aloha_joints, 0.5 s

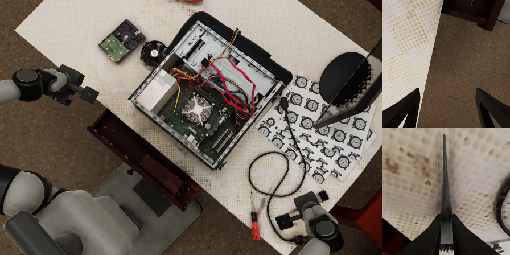R joints -36 56 -33 -74 -78 -57 -35, 477 -403 18, 20 -7 -98, 33 94 0, 12. L joints -80 112 -101 -129 3 25 -52, 182 386 116, 0 -1 -100, -93 -36 1, 59. Camera 263 -69 1128, 11 11 -99, 72 -69 0
[-1.393, 1.948, -1.771, -2.244, 0.047, 0.435, -0.900, 0.66, -0.637, 0.979, -0.579, -1.294, -1.357, -1.002, -0.603, 0.13]

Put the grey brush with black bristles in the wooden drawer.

[-1.393, 1.948, -1.771, -2.244, 0.047, 0.435, -0.900, 0.67, -0.687, 1.055, -0.607, -1.365, -1.227, -1.022, -0.675, 0.00]
